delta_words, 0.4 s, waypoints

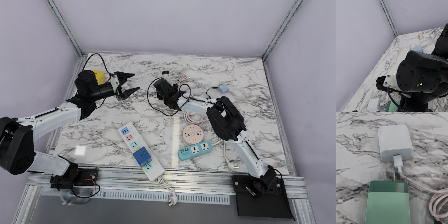R -15 839 596, -9 59 80, 99 -2 12, 67. L -146 624 474, 90 12 43, 36 38 -85, 58. Camera 872, -1 88 47, 100 1 0

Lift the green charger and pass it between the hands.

R left 2 down 11 away 14 tipaway 1 cw 1 tipleft 1 close 1 L right 0 open 1
